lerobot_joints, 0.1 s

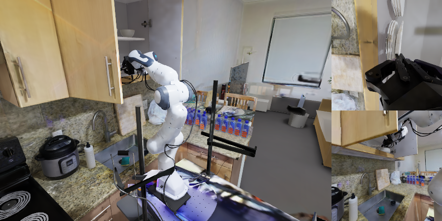R joints -10 -28 -4 -114 50 145 37, 577 -81 719, 92 24 -32, 32 6 95, 6. Camera -667 680 883, 66 -67 -34, -71 -70 0
{"j1.pos": -10.1, "j2.pos": -28.4, "j3.pos": -4.2, "j4.pos": -113.8, "j5.pos": 49.7, "j6.pos": 144.5, "j7.pos": 37.4, "grip.pos": 6}

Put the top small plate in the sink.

{"j1.pos": -9.4, "j2.pos": -28.9, "j3.pos": -4.0, "j4.pos": -112.6, "j5.pos": 51.2, "j6.pos": 146.9, "j7.pos": 36.6, "grip.pos": 0}
